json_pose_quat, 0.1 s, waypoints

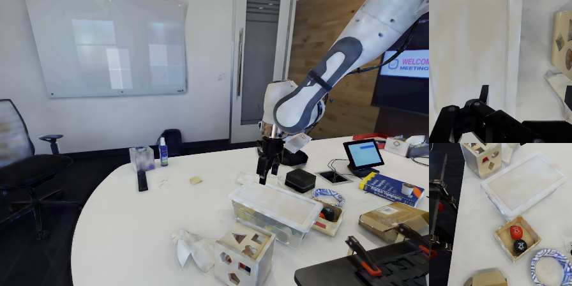R 476 209 256, 0 0 -100, -54 84 1, 88. Camera -151 621 662, 89 -29 -35, -30 -95 1
{"arm": {"position": [0.476, 0.209, 0.256], "rotation": [0.002, 0.283, -0.959, -0.003], "gripper": 0.088}}

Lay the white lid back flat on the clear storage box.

{"arm": {"position": [0.477, 0.210, 0.257], "rotation": [0.002, 0.281, -0.960, -0.001]}}
